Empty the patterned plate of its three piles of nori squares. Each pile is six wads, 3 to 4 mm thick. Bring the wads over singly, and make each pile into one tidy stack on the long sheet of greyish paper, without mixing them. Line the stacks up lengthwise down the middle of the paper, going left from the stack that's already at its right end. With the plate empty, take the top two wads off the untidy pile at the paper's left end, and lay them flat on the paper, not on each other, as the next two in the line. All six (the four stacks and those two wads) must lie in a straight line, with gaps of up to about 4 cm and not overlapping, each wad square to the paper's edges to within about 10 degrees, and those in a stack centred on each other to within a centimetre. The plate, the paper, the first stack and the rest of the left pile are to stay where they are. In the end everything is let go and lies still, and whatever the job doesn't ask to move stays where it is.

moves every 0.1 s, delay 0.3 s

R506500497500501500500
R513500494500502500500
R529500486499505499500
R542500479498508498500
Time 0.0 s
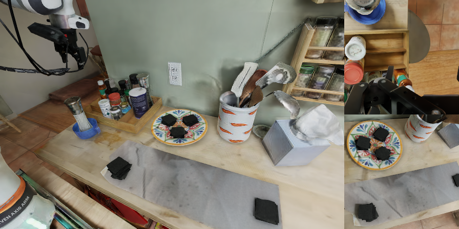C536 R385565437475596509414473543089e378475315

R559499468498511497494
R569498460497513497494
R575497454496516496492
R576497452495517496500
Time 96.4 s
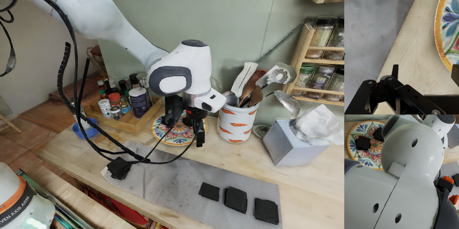C536 R516618371504600503491497600077e417490339

R499512574496478499500
R501517564496483499500
R503521555496487499500
R506524533496492499500
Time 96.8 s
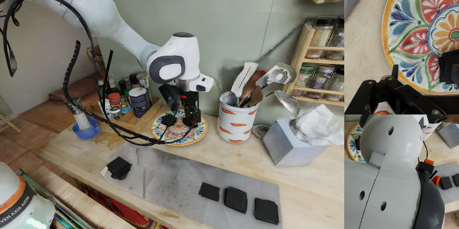C536 R512618396506600505465498594077e418493345

R507524517496495500500
R508520505496497500500
R508515500497498500500
R506510499
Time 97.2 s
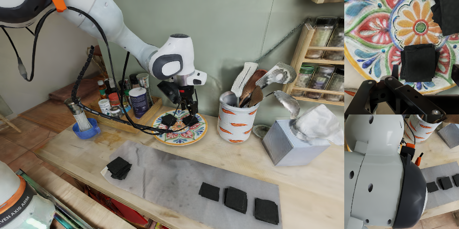C536 R511623411506600505456499590077e420499352

R506507499
R505506499
R505505499
R505505498
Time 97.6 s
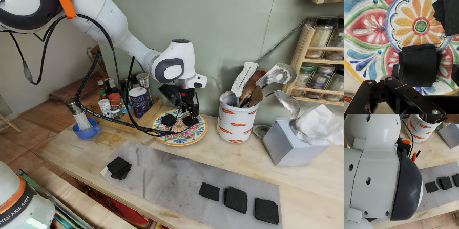C536 R512627411506600503456500590077e421502354

R505506498
R505505498
R505505499
R505505499
R505505499
R505504499
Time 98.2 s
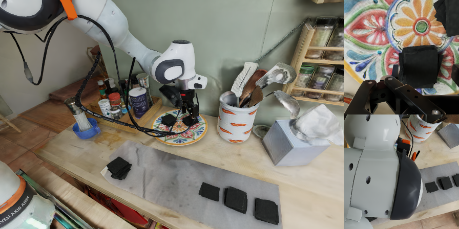C536 R512628411505600503456500590077e422503354

R504503499
R502501500
hold
hold
hold
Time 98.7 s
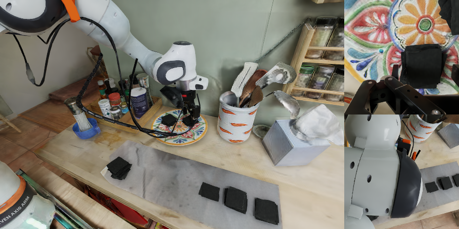C536 R513629410506600502455501589077e422503355

hold
hold
R499500499500500500460
R499499499500500500460
R499499499500500500461
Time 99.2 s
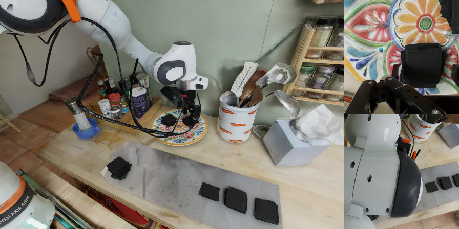C536 R513629411506600502455501589077e423504355

R499499499500500500470
R499499499500500500479
R499500499500500500488
R499498498500501500491
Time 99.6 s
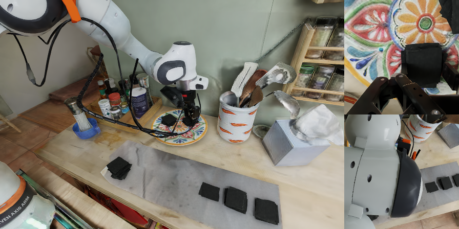C536 R514628411506600502454501589045e423504355

R498496498500501500491
R498490499500501500490
R498485499
R498474497500505501490
R498465495500509502490
R503455481499516503490
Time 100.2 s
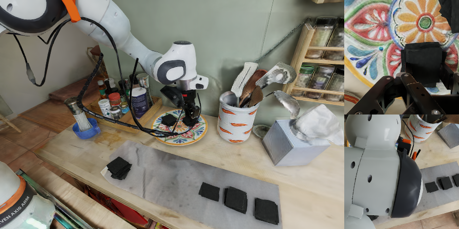C536 R514628411507600502454501589044e422503354

R508448468499521503490
R514453449499525503490
R518461436499527504490
R516475434499527504490
